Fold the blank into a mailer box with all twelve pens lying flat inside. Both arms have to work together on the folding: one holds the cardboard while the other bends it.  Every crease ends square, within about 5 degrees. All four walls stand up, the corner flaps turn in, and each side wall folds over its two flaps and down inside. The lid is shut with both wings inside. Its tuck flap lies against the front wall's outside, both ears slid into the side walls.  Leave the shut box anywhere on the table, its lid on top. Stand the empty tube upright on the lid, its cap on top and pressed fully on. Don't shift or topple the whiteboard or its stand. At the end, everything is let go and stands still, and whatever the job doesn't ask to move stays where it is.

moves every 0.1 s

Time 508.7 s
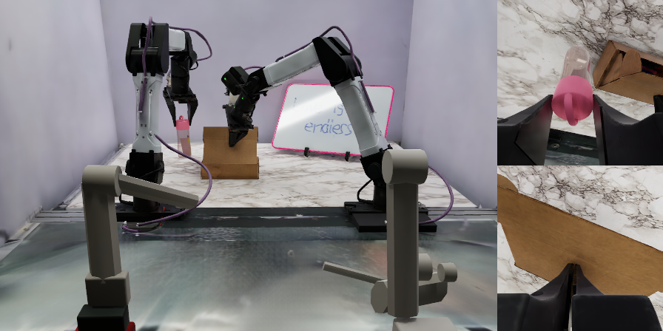C517 R482590606464575556591516538000 L448574608496596527596496527042

R500517498476505502500
R499517496476505502500
R500517494476505503500
R499516492476505504500
R499511490481504503500
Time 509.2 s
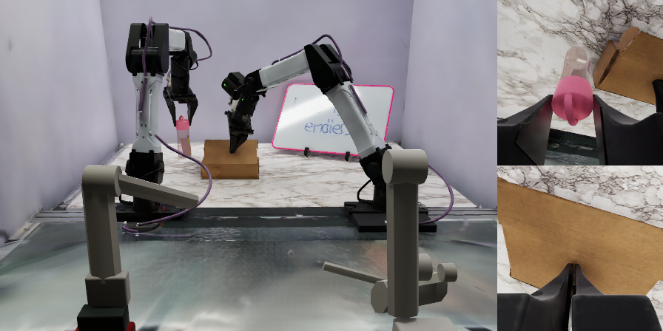C517 R483598610466584541593525527000 L448574608496596527596496527042

R498509489482503503500
R498507488484503503500
R497506490484503504500
R498505491486502504500
R498504491489502503500
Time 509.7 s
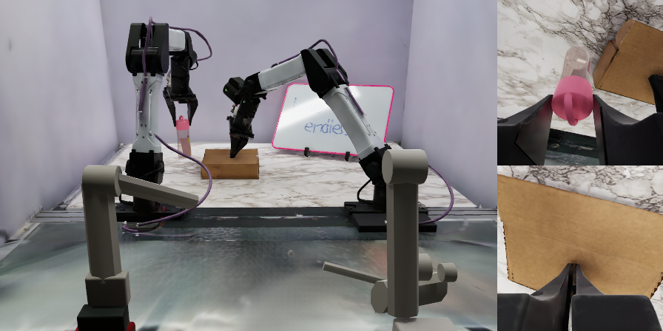C517 R483602611465588532593530520000 L448574608496596527596496527042

R497503490491501502500
R496502489493500502500
R496503489494500501500
R497502489494500501500
R497502490494500501500
R497502490494500501500
R497502490494500501500
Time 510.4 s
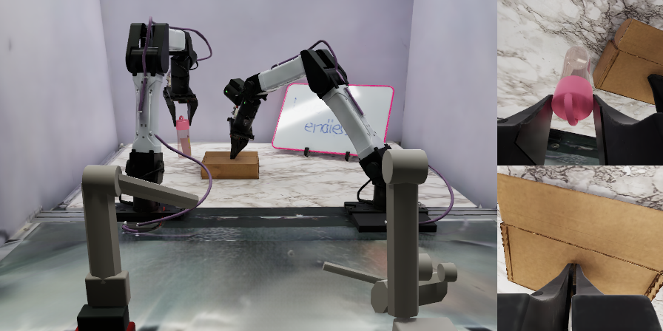C517 R483603611465588530593531518000 L448574608496596527596496527042

R497502490494500501500
R498502491495500501500
R499502492496499500500
R500502494497499500500
R501502496
